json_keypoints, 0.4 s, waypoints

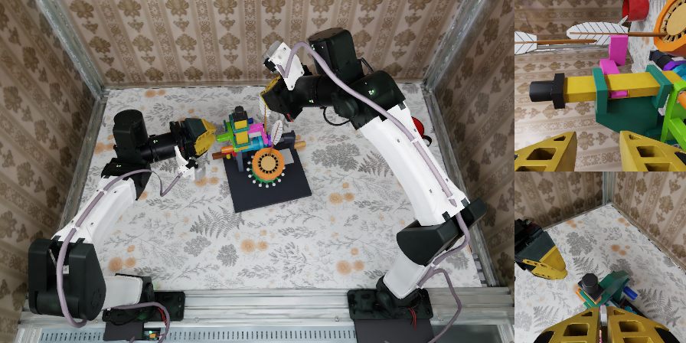R 346 -8 402, 44 73 -52, 86 -51 0, 3. L 339 123 278, 41 -90 -15, -6 14 -99, 26. Camera -161 0 965, 50 2 -87, 0 -100 -2
{"right": {"points": [293.1, -95.5, 464.3, 335.9, -1.9, 401.6, 355.3, -13.5, 401.6]}, "left": {"points": [289.4, 231.3, 295.8, 337.4, 126.7, 254.9, 340.2, 120.3, 300.6]}}

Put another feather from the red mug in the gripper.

{"right": {"points": [294.5, -94.5, 461.8, 337.9, -1.9, 398.3, 355.1, -12.1, 398.2]}, "left": {"points": [289.4, 231.4, 295.8, 337.4, 126.7, 255.0, 340.2, 120.4, 300.6]}}
